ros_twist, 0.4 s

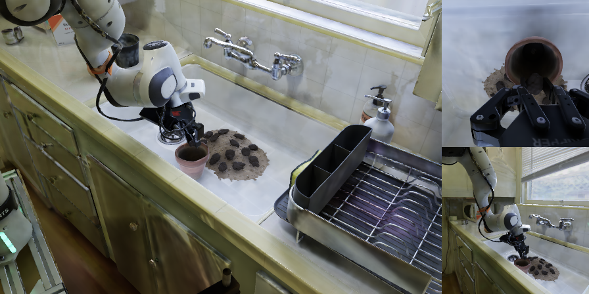R 572 31 132, 23 -9 -97, -19 97 -13, 31. Camera 91 -843 918, 43 64 -63, 83 -56 0

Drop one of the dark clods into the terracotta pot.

twist: {linear: {x: -0.001, y: -0.002, z: 0.000}, angular: {x: 0.01, y: -0.01, z: -0.01}}
gripper: {position: 0.046}
